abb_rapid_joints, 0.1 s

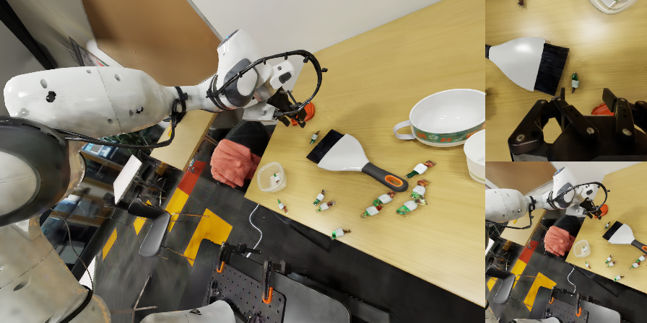R joints -7 41 -7 -93 5 133 4, 666 -148 138, -3 0 -100, 36 93 -1, 65. Camera 270 -430 563, 38 71 -59, 26 -70 -67
MoveAbsJ [-6.7,40.9,-7.0,-93.0,5.1,133.2,4.2], vmax, fine, tool0;
g_MoveTo 64.8;

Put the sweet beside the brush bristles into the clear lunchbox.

MoveAbsJ [-7.7,51.2,-6.7,-84.7,6.6,136.6,5.7], vmax, fine, tool0;
g_MoveTo 64.3;
